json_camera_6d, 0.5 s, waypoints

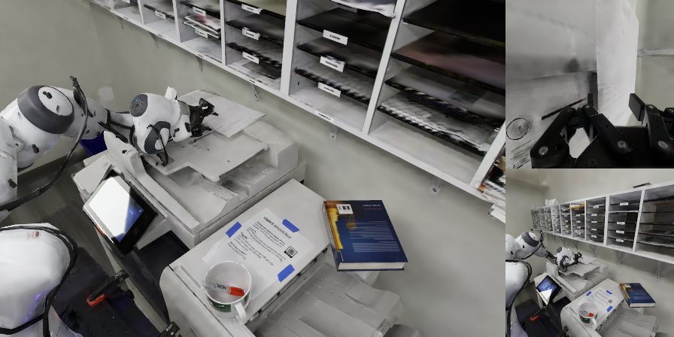R -151 -174 1311, 50 2 87, 43 -87 -23, 56. Camera 864, 0 -76 -65
{"arm": {"position": [-0.151, -0.174, 1.311], "rotation": [-0.750, -0.489, 0.445, 0.431, -0.872, -0.232], "gripper": 0.056}}

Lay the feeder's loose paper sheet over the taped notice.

{"arm": {"position": [-0.156, -0.185, 1.331], "rotation": [-0.755, -0.498, 0.426, 0.426, -0.867, -0.258], "gripper": 0.016}}
